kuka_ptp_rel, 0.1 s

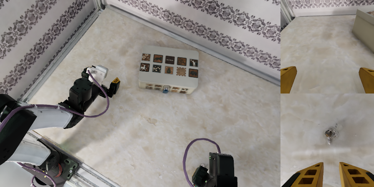R joints 24 78 45 -49 3 28, 217 -217 48, 14 0 -99, -6 -100 -1, 20. L joints -5 95 21 50 -9 0, 385 297 63, 92 9 -39, 7 -100 -6, 93. Camera 164 12 752, 30 16 -94, 49 -87 1

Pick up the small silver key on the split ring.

R: PTP_REL {A1 0.48, A2 -0.64, A3 -1.74, A4 2.29, A5 0.57, A6 -0.02}
R: GRIP(20.0)
